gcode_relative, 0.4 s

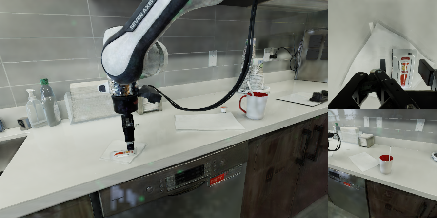R 558 312 38, 2 0 -100, -99 17 -2, 54. Camera 42 398 314, 88 -36 -31, -40 -92 -5

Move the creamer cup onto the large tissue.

G91 G1 X28.3 Y-84.1 Z43.9 A-2.0 B0.5 C-1.8 S52.9
